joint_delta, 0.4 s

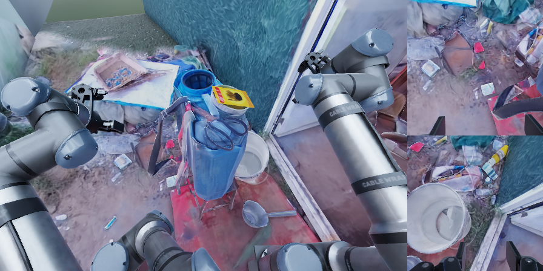R joints -86 -82 -90 -71 92 -38, 546 -387 945, 46 6 -89, 61 -75 26, 48. L joints -45 -54 -111 -86 69 42, 379 352 908, 48 -3 -88, -3 -100 2, 88. Camera -48 21 1398, 64 -2 -77, 0 -100 2

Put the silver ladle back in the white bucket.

R434372412637525318501
